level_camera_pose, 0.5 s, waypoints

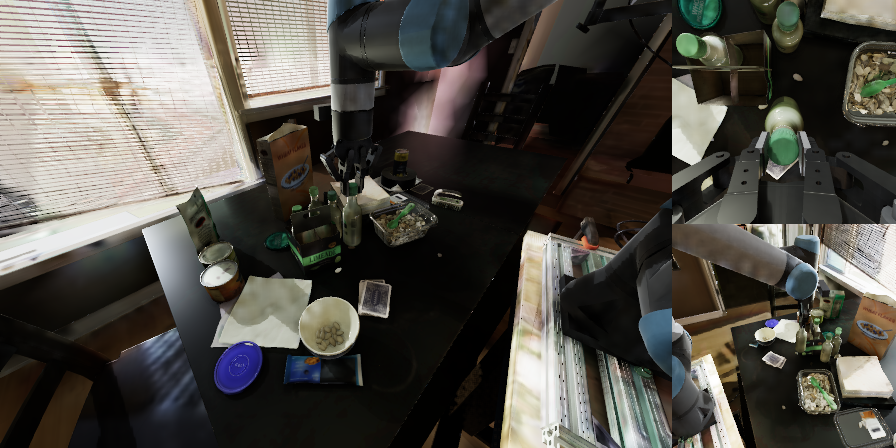R 27 224 441, 0 100 0, 90 0 44, 25. Camera 463, -2 59 80, 100 4 0
R507556360500600500590500544025

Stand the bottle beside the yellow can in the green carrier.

R484542357500600500590500544000
